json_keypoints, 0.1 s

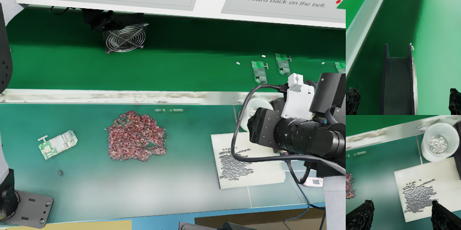R 245 -246 231, 45 8 -89, 5 -100 -7, 57. L 510 134 135, 34 -70 -62, -88 -46 4, 84. Camera 5 3 718, 40 -11 -91, 18 -96 19
{"right": {"points": [190.9, -255.9, 337.1, 243.4, -208.0, 233.1, 247.0, -284.4, 228.0]}, "left": {"points": [468.8, 218.7, 209.5, 463.8, 110.0, 136.9, 555.8, 158.3, 132.8]}}

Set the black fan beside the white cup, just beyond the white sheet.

{"right": {"points": [177.6, -262.8, 341.3, 231.2, -224.1, 234.2, 230.1, -299.9, 233.2]}, "left": {"points": [474.4, 223.2, 209.4, 471.0, 115.8, 134.6, 563.6, 164.7, 133.5]}}
